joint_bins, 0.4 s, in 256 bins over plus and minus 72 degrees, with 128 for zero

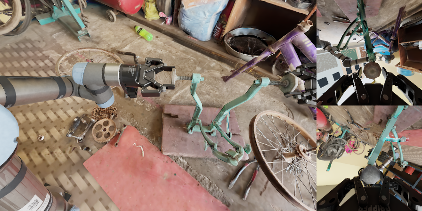R joints -86 -128 -51 -182 169 -30, 591 -277 405, -26 96 0, -85 -23 -47, 61. L joints -88 -108 -115 41 13 -169, 498 74 407, 27 -96 0, 95 26 19, 69. Camera 152 4 751, 54 19 -82, 33 -94 -1

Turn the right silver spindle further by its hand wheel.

128 129 127 130 129 200 61 128 129 127 123 128 56 200
